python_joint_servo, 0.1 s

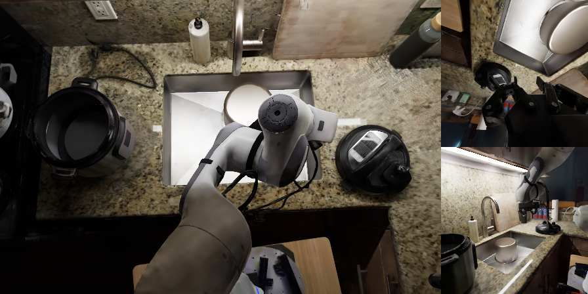R joints 94 26 -120 -143 6 149 41, 448 -272 177, 13 -44 -89, 93 36 -4, 53. Camera 242 4 989, 23 -4 -97, -15 -99 0
arm.servo_j([1.641, 0.459, -2.093, -2.504, 0.104, 2.593, 0.709])
arm.gripper.move(0.053)

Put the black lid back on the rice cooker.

arm.servo_j([1.632, 0.372, -2.183, -2.491, 0.095, 2.635, 0.557])
